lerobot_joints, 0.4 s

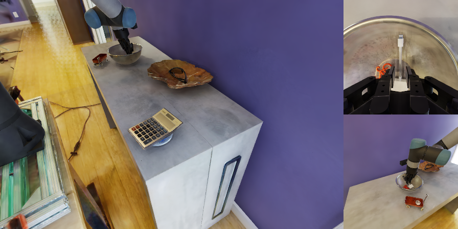R joints -148 -47 92 -144 -94 25, 537 470 43, 18 3 -98, 12 -99 -1, 20. Camera 197 -531 436, 39 66 -64, 84 -54 -4
{"j1.pos": -148.2, "j2.pos": -47.2, "j3.pos": 92.4, "j4.pos": -144.5, "j5.pos": -94.0, "j6.pos": 24.8, "grip.pos": 24}

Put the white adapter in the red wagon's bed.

{"j1.pos": -148.1, "j2.pos": -46.7, "j3.pos": 92.4, "j4.pos": -144.6, "j5.pos": -94.1, "j6.pos": 25.1, "grip.pos": 24}
